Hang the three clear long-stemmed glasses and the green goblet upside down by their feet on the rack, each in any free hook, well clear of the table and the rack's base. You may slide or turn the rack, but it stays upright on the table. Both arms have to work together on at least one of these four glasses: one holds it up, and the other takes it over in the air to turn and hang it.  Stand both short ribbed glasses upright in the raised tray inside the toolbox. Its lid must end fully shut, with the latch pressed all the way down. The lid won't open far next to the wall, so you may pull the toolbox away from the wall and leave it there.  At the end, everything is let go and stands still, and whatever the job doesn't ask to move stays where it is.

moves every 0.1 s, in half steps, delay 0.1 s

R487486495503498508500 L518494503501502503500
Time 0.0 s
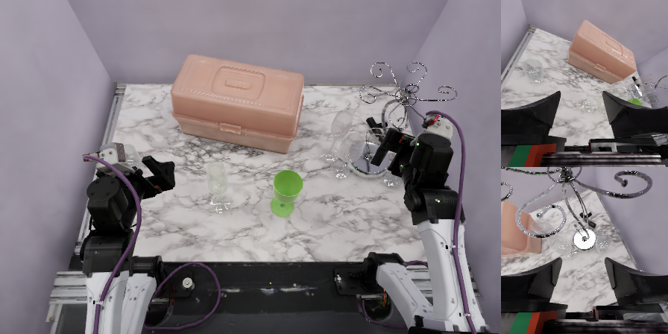C561 R603672359528547584593508464091 L449672352511526596591459500091

R477472489506496517500 L538486506502504505500
R454446480513492533500 L561476509503506510500
R436418477519490546500 L561464515505500510500
R419394477526488555500 L562446518511492511500
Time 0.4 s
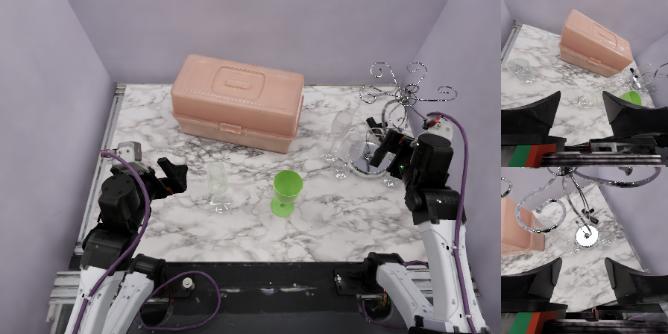C561 R601672357524550583592515465091 L459674351521529593593464491091

R408394477525488561500 L563428520518488509500
R403410479521486566500 L582424515522490509500
R405416480519488567500 L594420513523490507500
R404424486515488570500 L606428503523490507500
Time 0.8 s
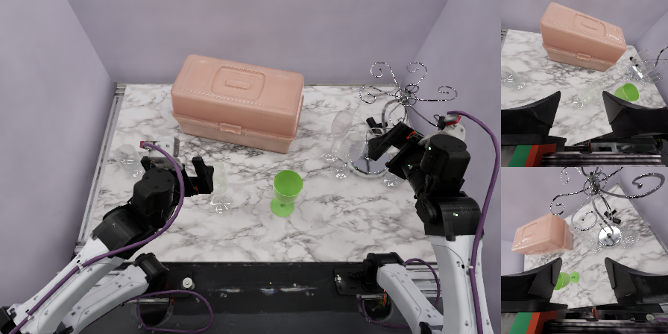C561 R589657354506542591586543474091 L476672351526532591595476482091

R406420487515490570500 L611434496524492505500
R407418489517492571500 L614448484523492502500
R411416491517494571500 L612456477522492500500
R416414495519496572500 L611470468520494499500
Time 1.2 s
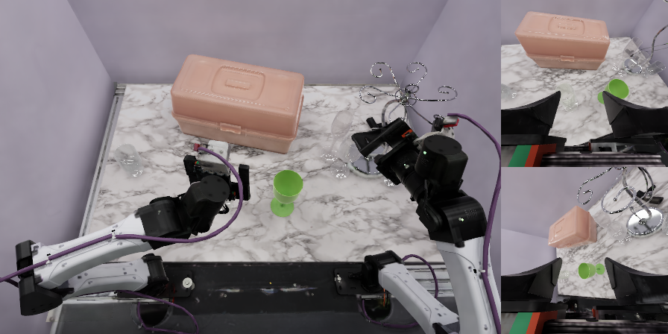C561 R573650352485538591571569483091 L498672348528530591596491474091

R423410498521500573500 L611474464519494495500
R427412499520502575500 L610488460517494494500
R428420502518502576500 L613496458516496491500
R430432503514502574500 L613508458514496491500
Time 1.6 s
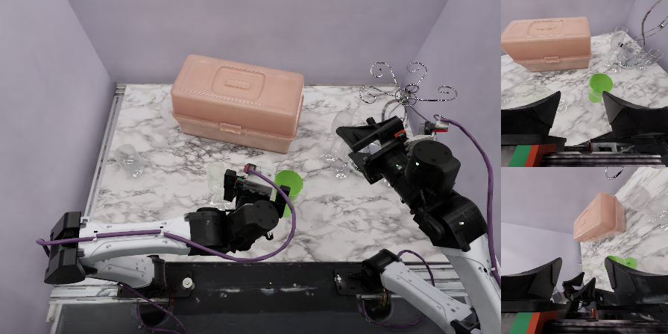C561 R559642349469526592547588491091 L517677341530527591595502468091

R433434502513502576500 L615514459515496489500
R435434496513502576500 L616518466513494488500
R439434496513504576500 L619524470511494487500
R455436495512504569500 L621528487512494485500
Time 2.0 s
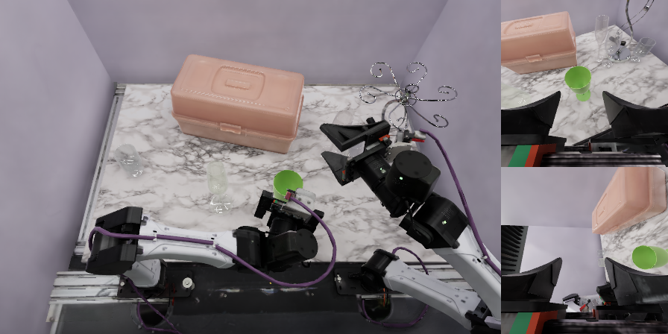C561 R546638348459514590518598494091 L536688334532524592593509465091

R468440498511506560500 L620530500512494485500
R488448504508508544500 L621528526513494484500
R498458506507508531500 L621520547511494483500
R502470507505506519500 L614506577512492481500
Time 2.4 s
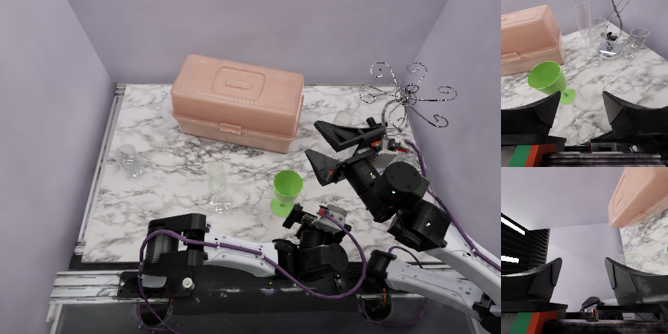C561 R541633346457501590495600497091 L555701333532521592593513465091

R502480507504504512500 L607496606510490480500
R499488504502502507500 L597484624508492480500
R499490504 L593478631507496481500
R499494504 L584470632507498483500
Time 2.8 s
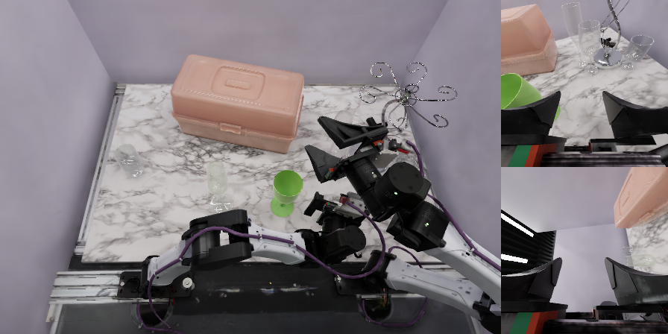C561 R541631347459497591489599498091 L570708348527517595595510471091

R497494501 L577468631506500485500
R500494500 L563468613505500487500
R501496498 L551470593506502491500
R501496498 L533476554504504495500
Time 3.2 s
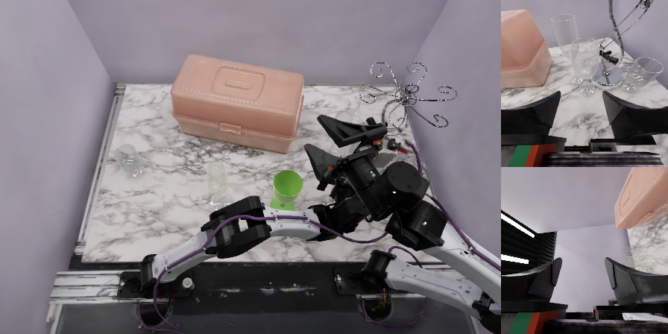C561 R541630347459497591488599498091 L580707368525513596597504474091

R501496498 L523478524
R501496498 L512480507
L511476504
R501496498 L509476504
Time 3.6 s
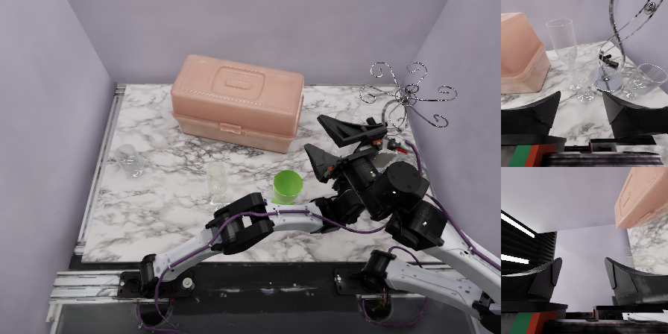C561 R541630347459497591488599498091 L582707373526512596596504474091

L509476506
L507480505
L503488503
L499496504
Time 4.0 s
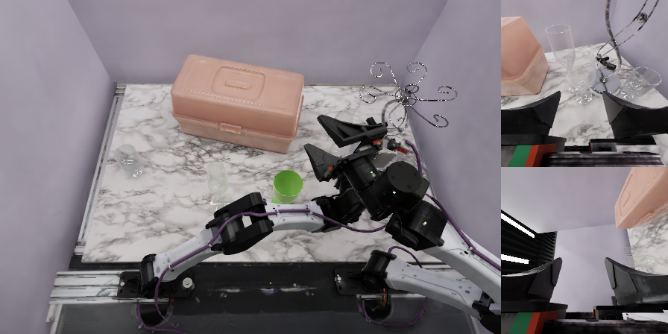C561 R541630347459497591488599498091 L584705373527511596596503472091

L499498504
L499498504
L499496504
L497496503
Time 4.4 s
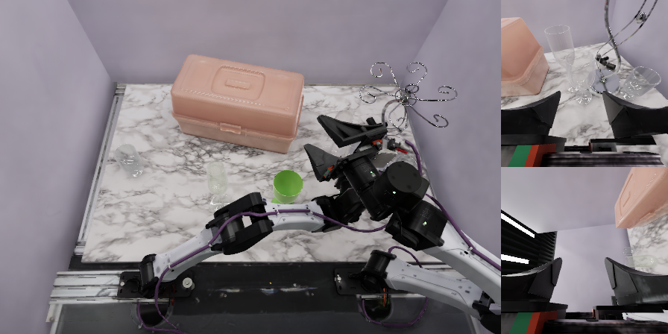C561 R541630347459497591488599498091 L584705373527511596596504472091

L497498503
hold
hold
hold
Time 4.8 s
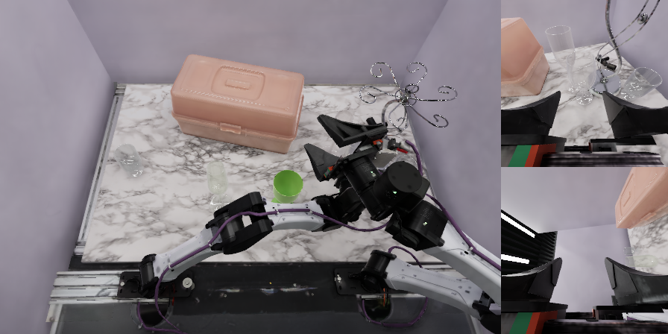C561 R541630347459497591488599498091 L584705373527511596596504472091

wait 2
L509496516
L517494534
L521498551
L517514556
L513532550497500507500
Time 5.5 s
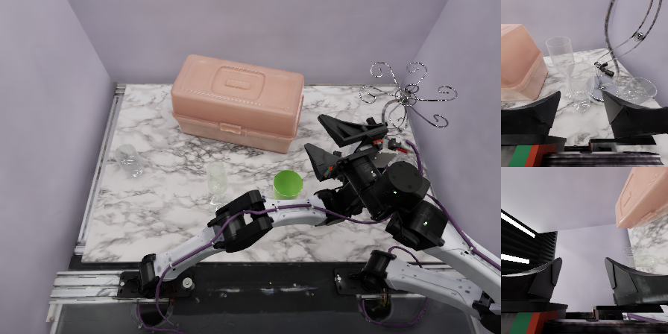C561 R541630347459496591488599498091 L586701378527509596596500473091

L511534528496502509500
L512528518496504509500
L513522511497504507500
L516516515
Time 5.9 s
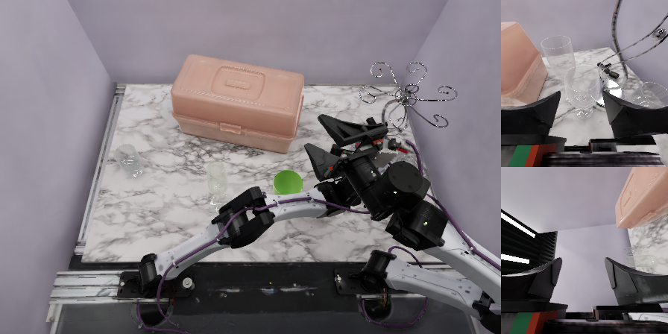C561 R541630347459496591488599498091 L587703384526511596597502474091

L510518519
L507524520
L505524519498502506500
L508522518
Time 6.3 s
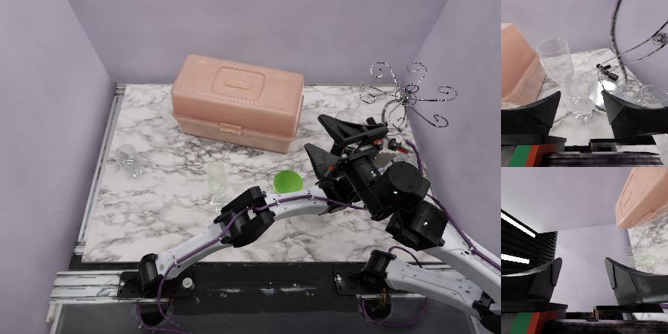C561 R541630347459496591488599498091 L588703387526511596596501474091

L508520512
L506518507
L506516502
L504514500
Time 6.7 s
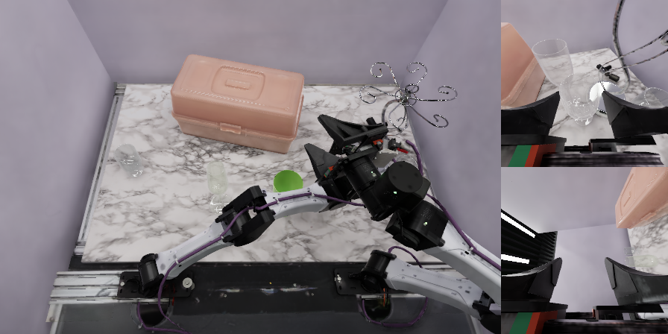C561 R541630347459497591488599498091 L588704389526511596596502473091

L504514500
L504514500500500504490
L503514499500500504490
L503510499499500502493
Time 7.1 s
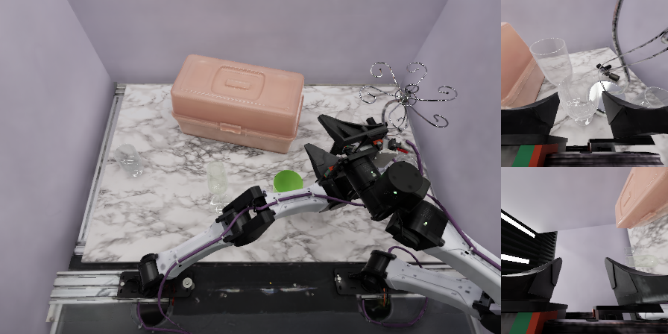C561 R541630347459497591488599498091 L589705389527511596596502473085

L501506498
hold
hold
L501498498501500498460
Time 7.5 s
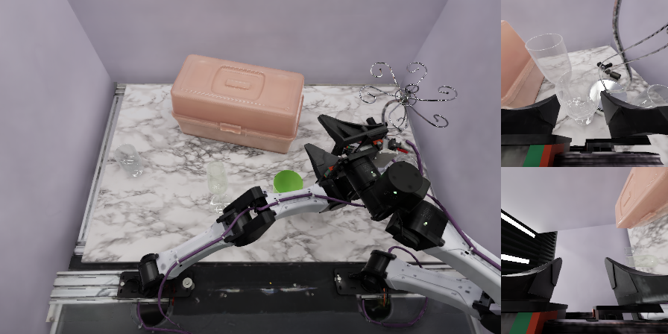C561 R541630347459497591488599498091 L589707389527512596596504473082

L501498498501500498460
L501498498501500498460
L501498498501500498460
L501498498501500498460
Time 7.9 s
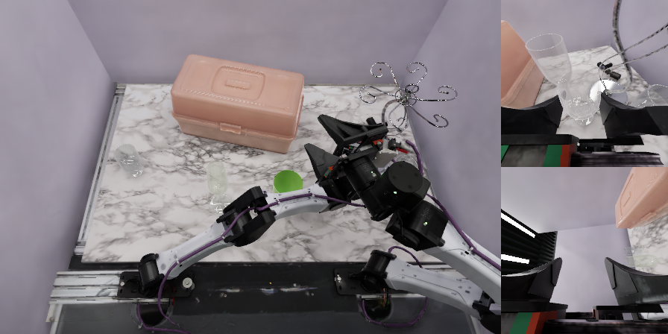C561 R541630347459497591488599498091 L589707389526512596596504473069

L501498498501500498460
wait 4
R480500514 L500474494
R459500527 L497452490
R439500541 L497436481498502482490
R430500548 L494422476496504466490
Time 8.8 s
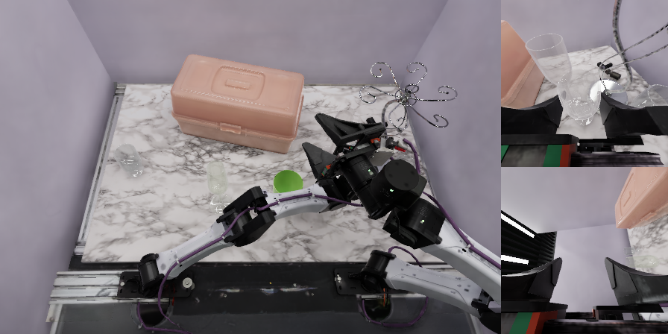C561 R538630349459498591489599498091 L589707389526512596596504473069

R450494534 L491408468493508448490
R479482515506502507500 L493396463492510432490
R497476503508502507500 L494382461495510419490
R508466497509502510500 L493372463496510411490
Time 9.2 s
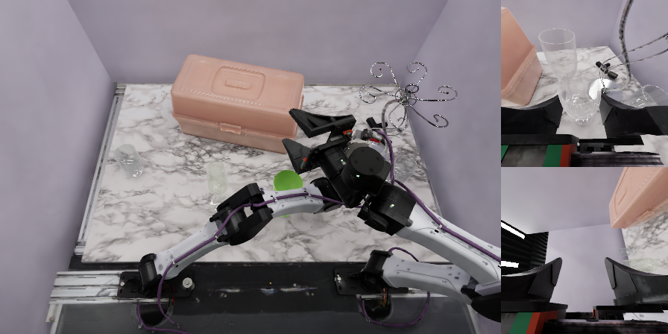C561 R529635355459502591494600494091 L586706386529513595596490472069

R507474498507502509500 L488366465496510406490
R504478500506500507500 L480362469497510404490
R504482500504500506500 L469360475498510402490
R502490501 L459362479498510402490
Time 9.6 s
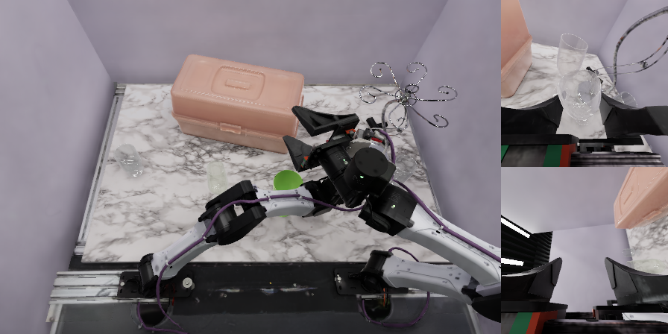C561 R530632355459499591491600497091 L584699382534508594587459472068

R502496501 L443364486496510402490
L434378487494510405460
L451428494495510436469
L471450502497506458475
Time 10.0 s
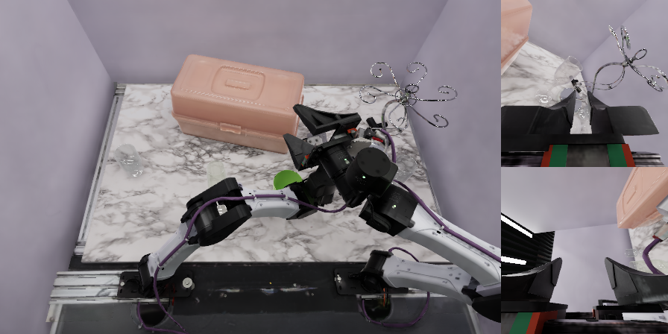C561 R530631354459497591489599498091 L577684379537495593562427471017

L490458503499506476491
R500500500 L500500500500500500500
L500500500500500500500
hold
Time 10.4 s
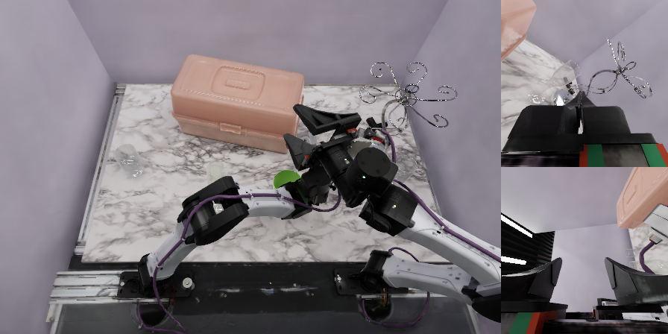C561 R530630354459497591489599498091 L575681379537491593553420471000

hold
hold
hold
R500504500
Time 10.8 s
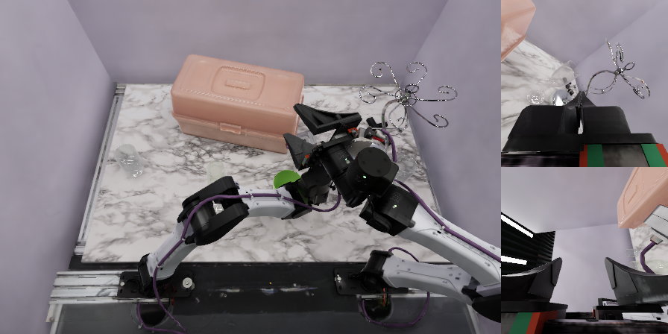C561 R530630354459497591489599499091 L575681379537491593552420471000

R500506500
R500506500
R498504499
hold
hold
